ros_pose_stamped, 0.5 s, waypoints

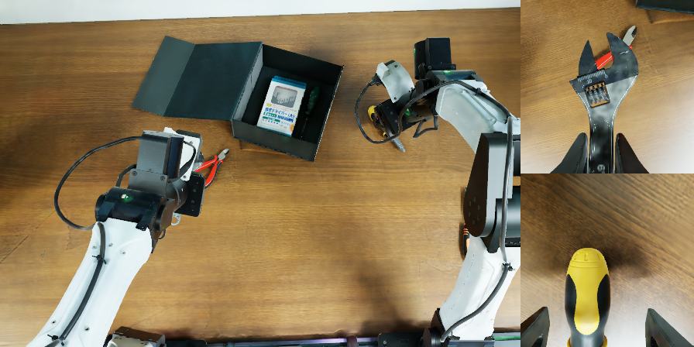R 465 -228 39, 30 17 -94, 48 -88 -1, 58. L 297 183 134, 47 -11 -88, -23 -97 0, 16. Camera 6 54 924, 36 -1 -93, -4 -100 0
right_pose: {position: {x: 0.4649, y: -0.2278, z: 0.0392}, orientation: {x: -0.954, y: -0.243, z: -0.170, w: 0.048}}
right_gripper: {position: 0.0576}
left_pose: {position: {x: 0.2973, y: 0.1831, z: 0.1340}, orientation: {x: 0.961, y: -0.115, z: 0.248, w: 0.028}}
left_gripper: {position: 0.0164}

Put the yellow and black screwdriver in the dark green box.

right_pose: {position: {x: 0.4647, y: -0.2226, z: 0.0171}, orientation: {x: -0.956, y: -0.242, z: -0.158, w: 0.047}}
right_gripper: {position: 0.0571}
left_pose: {position: {x: 0.3456, y: 0.1331, z: 0.1363}, orientation: {x: 0.963, y: -0.112, z: 0.242, w: 0.027}}
left_gripper: {position: 0.0000}
